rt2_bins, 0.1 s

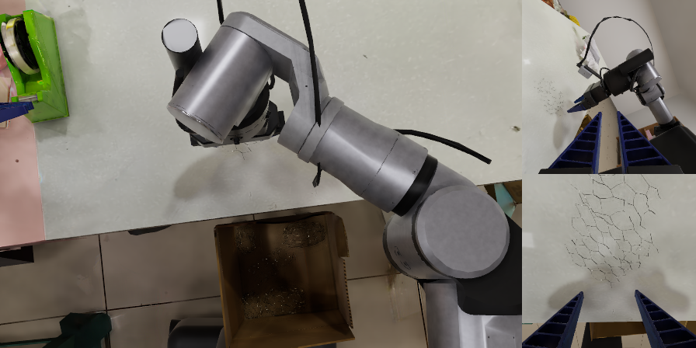R 417 5 55, 0 0 -100, 15 -99 0, 68. L 423 256 241, 25 -97 0, -41 -10 91, 22. Camera 287 -11 849, 9 -2 -100, 0 -100 2

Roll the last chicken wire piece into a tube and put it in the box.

0 128 128 122 128 128 128 88 128 128 128 128 128 128 200
